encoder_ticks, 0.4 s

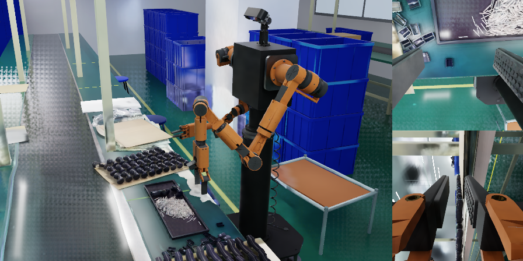R joints 81 -79 -17 -42 100 97 -40, 275 -590 27, 96 27 0, 0 0 -100, 18. L joints -120 -89 105 -109 -14 138 -20, 455 384 169, -1 -2 -100, -4 -100 2, 73. Camera 940 1679 915, -32 -88 -34, -94 34 0
2967,1149,1852,1572,3190,3147,1598,18,686,1037,3239,803,1891,3616,1820,73

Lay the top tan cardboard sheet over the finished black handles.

2972,1150,1851,1577,3186,3144,1595,18,686,1039,3237,801,1890,3617,1822,73
